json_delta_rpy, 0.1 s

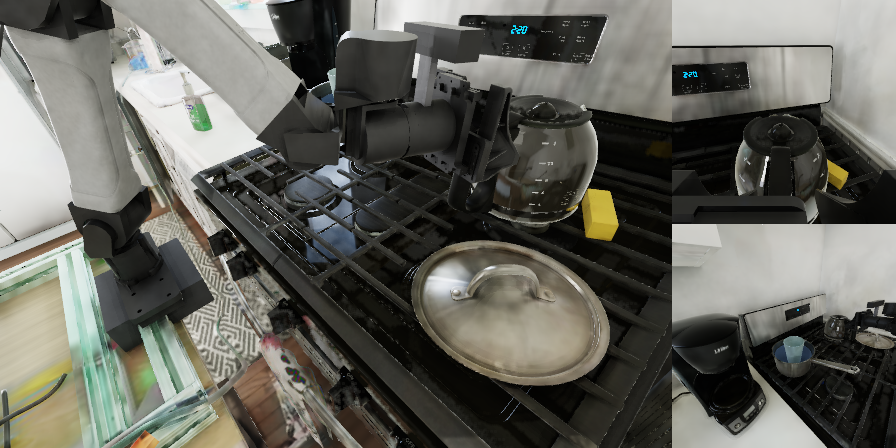R 432 -301 142, 95 -29 -13, -29 -96 0, 62. Camera 54 -497 352, 43 66 -62, 78 -62 -12

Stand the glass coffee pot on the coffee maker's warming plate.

{"arm": {"position": {"x": -0.5, "y": 0.1, "z": -0.6}, "grip": 0.85}}
